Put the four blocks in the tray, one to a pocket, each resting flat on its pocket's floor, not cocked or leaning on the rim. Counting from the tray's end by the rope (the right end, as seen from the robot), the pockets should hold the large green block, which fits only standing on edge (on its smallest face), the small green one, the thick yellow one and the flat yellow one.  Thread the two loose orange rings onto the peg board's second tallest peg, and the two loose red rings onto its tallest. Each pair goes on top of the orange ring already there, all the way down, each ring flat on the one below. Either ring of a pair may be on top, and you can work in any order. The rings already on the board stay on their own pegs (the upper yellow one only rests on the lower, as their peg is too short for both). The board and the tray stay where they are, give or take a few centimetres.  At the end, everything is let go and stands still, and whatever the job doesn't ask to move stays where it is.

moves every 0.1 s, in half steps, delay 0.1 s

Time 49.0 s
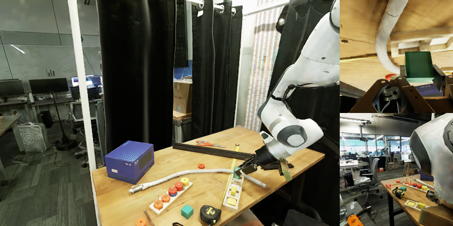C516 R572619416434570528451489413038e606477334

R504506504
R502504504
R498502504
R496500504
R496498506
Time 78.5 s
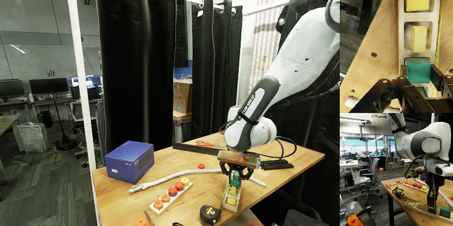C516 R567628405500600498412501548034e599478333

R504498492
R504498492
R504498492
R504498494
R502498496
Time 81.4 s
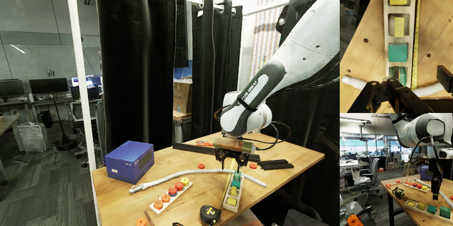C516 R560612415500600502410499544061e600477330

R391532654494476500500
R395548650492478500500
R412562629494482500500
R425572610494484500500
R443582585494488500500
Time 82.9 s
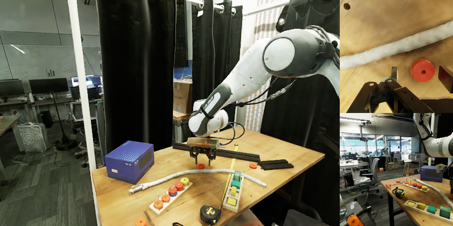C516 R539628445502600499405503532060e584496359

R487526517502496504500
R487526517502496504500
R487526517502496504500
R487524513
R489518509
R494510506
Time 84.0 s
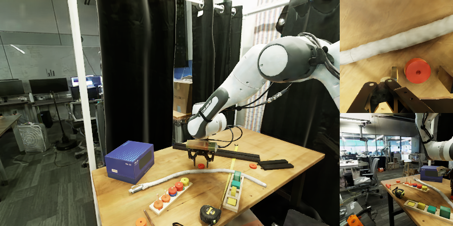C516 R537632448501600500405501530060e583499362

R502496494
R502496494
R502496494
R502496494
R502496494
R502496494
R502496494
R502498494
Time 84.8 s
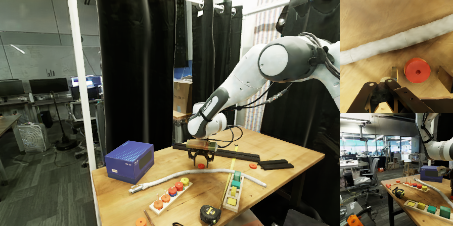C516 R537632448500600500405500531060e584499362

R502498494
R502500494
R502500496
hold
hold
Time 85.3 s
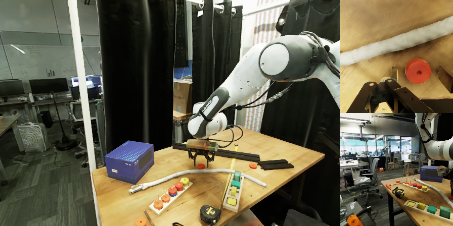C516 R538632447500600500405500531060e584498361

hold
hold
R500500500500500500460
R500500500500500500460
R500500500500500500460
R500500500500500500460
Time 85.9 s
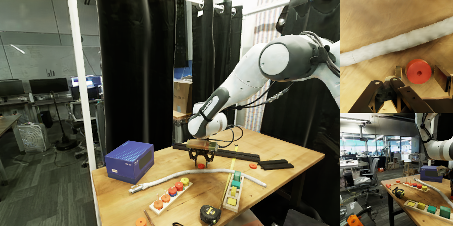C516 R538632447500600500405500531040e584498361

R500500500500500500460
R500500500500500500464
R500500500500500500464
R500500500500500500464
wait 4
R500486500
R502472498
R500436494
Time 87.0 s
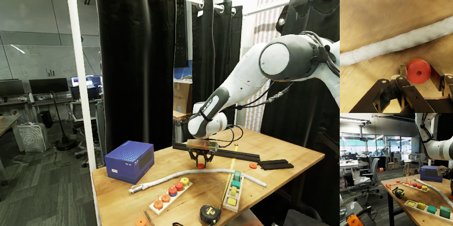C516 R537631447500600500405500531036e584497360

R501406488
R475402454500500502490
R448412423502500504490
R420440387504502508490
R406466366506504508490
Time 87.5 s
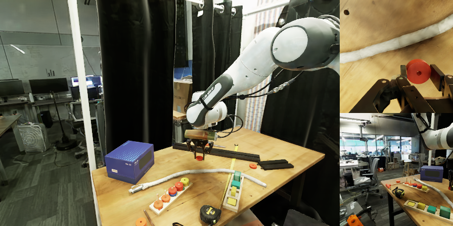C516 R531615440498600500404498530036e586490352

R398482360508508508490
R398488364509508511490
R398488368509510513490
R399484372511510513490
R399482376511510513490
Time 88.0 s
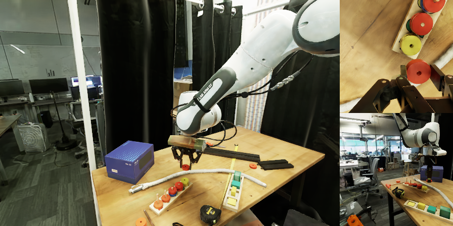C516 R510613412493600502405492531036e584484339

R397480376511510515490
R401480384511508513490
R406482390511508513490
R417490411511508511490
R426498428509508511490
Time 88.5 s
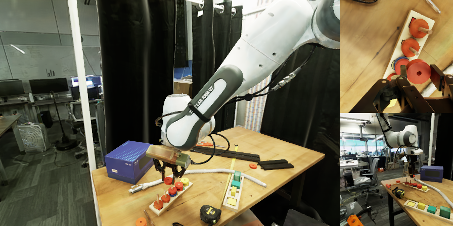C516 R491610388486599506407485533036e582481331

R447514455508506508490
R459526478508506506490
R478530495506504504490
R488532503506504504490
R490524507504504504490
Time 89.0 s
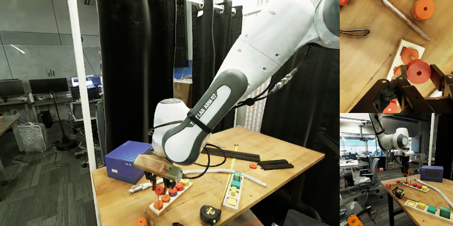C516 R486612380484598508407482534036e581481329

R487516509504504504490
R485510511504504504490
R483506513504504504490
R483506513504504504490
R487508511
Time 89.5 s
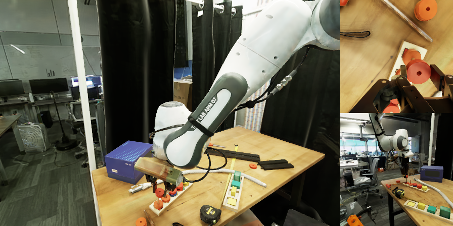C516 R486613380483598509408481534036e580482329

R490506507
R492504504
R492500502
R492498502
R494496502
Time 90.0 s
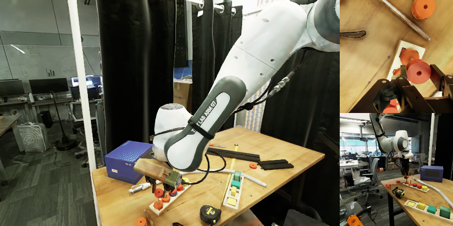C516 R485614381482598510409480535036e579482330

hold
hold
hold
hold
hold
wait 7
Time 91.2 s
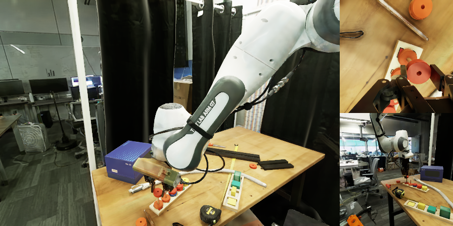C516 R485614381482598510409480535036e579483330

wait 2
R500502502
R498506502
R498510502
R498512502498500498490
R496514504
R496512504
R494510506
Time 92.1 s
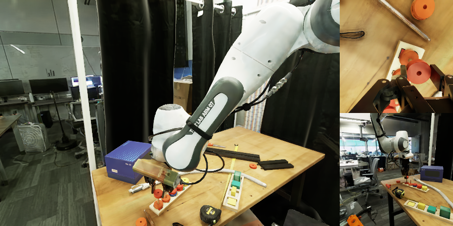C516 R485616381483598509408481535036e578483331

R494508506
R494506506
R494504504
R496506504
R496508502
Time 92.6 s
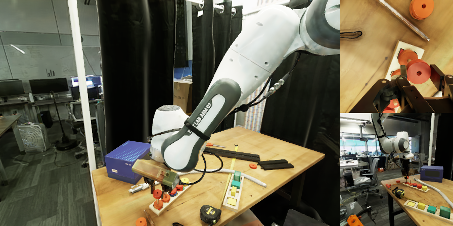C516 R484616382483598509408481535036e577484332

R498508502
R498506502
R498504502
R496504502
R496502502
R498502502
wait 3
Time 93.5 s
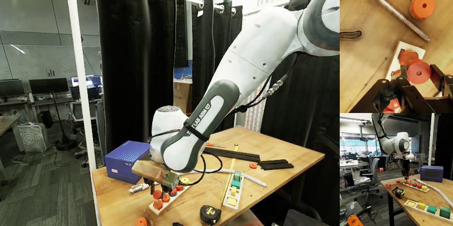C516 R484617382484598509408482535036e576484333

hold
R498506500496500496490
R498512500494500492490
R498518500493500488490
R498522500491500485490
R500524498491500485490
R500528498493500486490
R500532498495500490490
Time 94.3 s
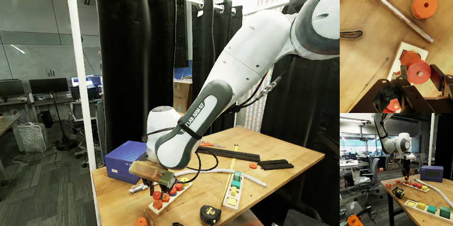C516 R484619382491599505407490536036e574486334

R502534498496500494490
R502530498
R502524498
R500516500
R498510500
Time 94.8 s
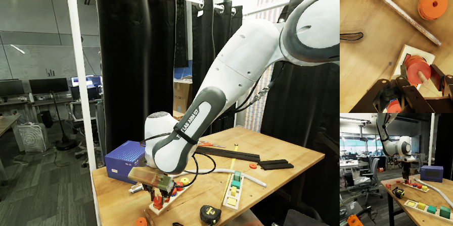C516 R484625382494600503407493536036e571488336

R498506500
hold
R496500500502500502515
R496500500502500502515
R496500500502500502515
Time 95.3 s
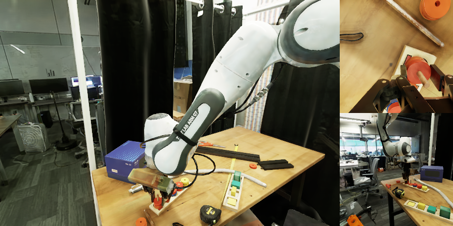C516 R484625382494600503407493536038e571489337

R498500500500500502511
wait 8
R504484498
R504470496
R508430496
R512392495
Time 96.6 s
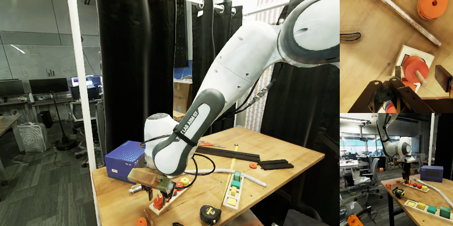C516 R483624382493600504407492536051e572488336

R556390509498506498510
R599404524498512496510
R644442543496518494508
R673478552496522494500
R685498557494524494500
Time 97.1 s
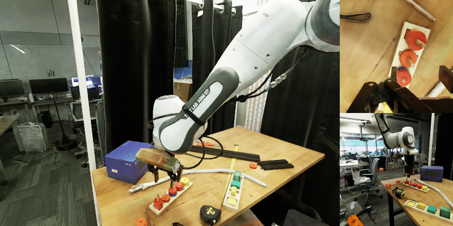C516 R494611389493600505411491544061e581482331

R683506557494526496500
R675506556496524498500
R669504556498524500500
R665502556498524500500
R661502558498524500500
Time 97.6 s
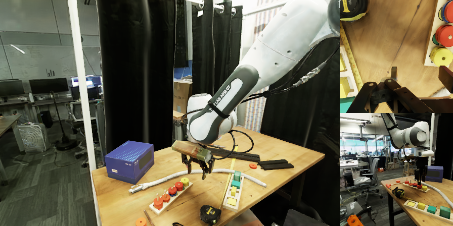C516 R531614406498600503421496561061e591478331

R659502559498524500500
R657502559498524500500
R657504561498526502500
R655504561498526502500
R655506563496524502500
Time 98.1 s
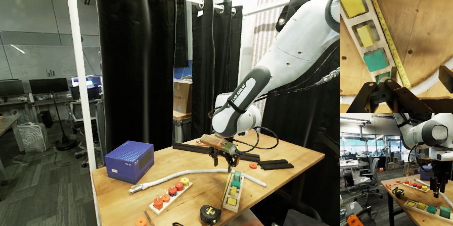C516 R563617419500600502434498575061e598478333

R652510567496524500500
R648514569496524500500
R642518574496524500500
R624522573496520500500
R608524570494518500500
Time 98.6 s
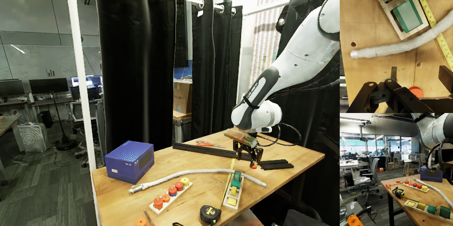C516 R593619431500600502449499586061e602480339

R576536563494512500500
R551544555494508502500
R523550545494502502500
R508550539
R498542532
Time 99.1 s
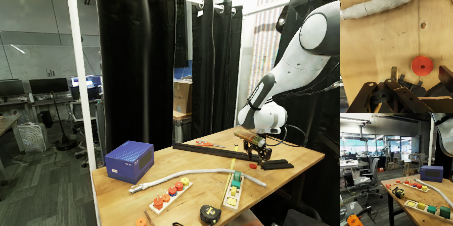C516 R605626440501600500455500589061e603484349

R494536526
R493526520
R491520514e487514519
R491512512e489510511
R491504510
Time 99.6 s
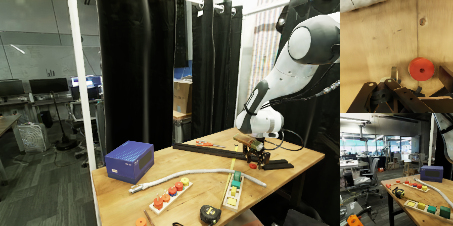C516 R605631441501600499455501589061e601488354

R493500510
R493498510
R495498510
R495498510
R496500508
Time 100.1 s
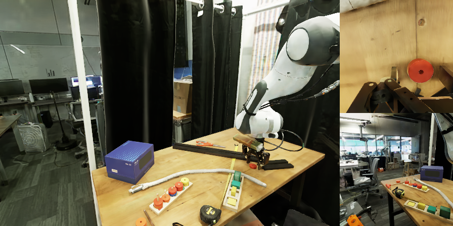C516 R605631442500600500455501589061e600488355

R496500504
hold
hold
hold
hold
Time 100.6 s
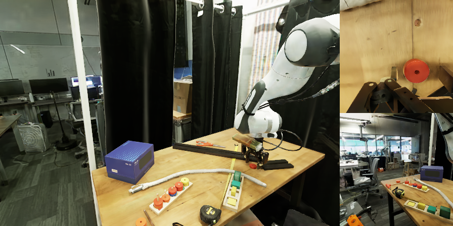C516 R604632443500600500454500589061e600489355

hold
hold
hold
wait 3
R500498498500502500460
R500498498500502500460
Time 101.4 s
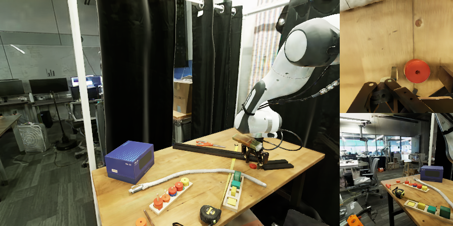C516 R604632443500600499454501589059e600489355

R500498498500502500460
R500498500500500500460
R500498500500500500460
R500500498500500500464
R500500498500500500464
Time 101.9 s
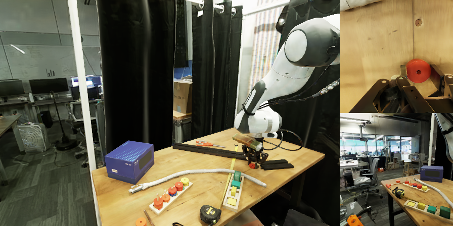C516 R605631443500600499454501589036e600488354

R500500498500500500464
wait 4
R500484498
R500470496
R489434487
R475402479502496500490
R432402456506488500490
R396414434508482500490
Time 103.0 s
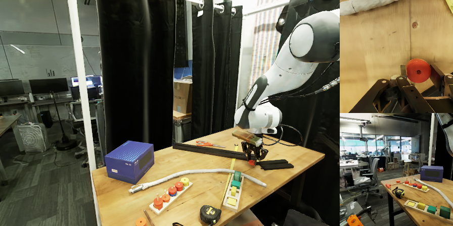C516 R601622442499600499452500588036e600485349

R365444410508478500490
R348466399508476500490
R346480399508474502490
R347484405512474503490
R351486413514474503490
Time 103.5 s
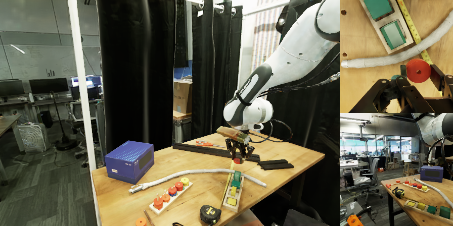C516 R572615426497600501438497578036e599479335

R353486415514474503490
R353484417514474505490
R352484419514474505490
R352484421514474507490
R350484423514474507490
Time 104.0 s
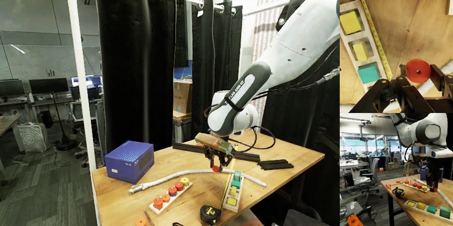C516 R542613410494600504425492565036e596477328

R348486425514474507490
R348486425514474507490
R344486429512474507490
R340486432512474509490
R339490440512474509490
